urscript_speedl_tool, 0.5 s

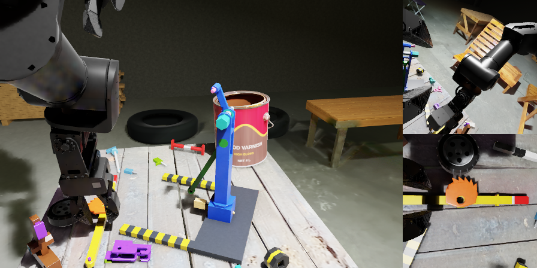R -218 438 511, -2 97 25, 99 -1 11, 35. L -182 41 618, 30 50 -81, -68 71 18, 64. Camera 467, 0 41 91, 100 0 0

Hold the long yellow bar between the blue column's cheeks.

speedl(in_tool([0.000, 0.000, 0.008, 0.00, 0.00, 0.00]), a=5) # right
rq_move(160) # right
speedl(in_tool([0.000, 0.000, 0.000, 0.00, 0.00, 0.00]), a=5) # left
rq_move(79) # left
